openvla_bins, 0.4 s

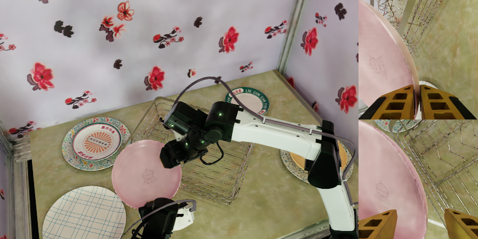R -11 110 933, -42 43 80, 79 -25 55, 52. L -67 242 903, -9 -21 97, 24 94 23, 4. Camera 964, 0 -68 -73

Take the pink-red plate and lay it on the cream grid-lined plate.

135 121 115 128 128 128 142 93 135 127 105 114 122 0
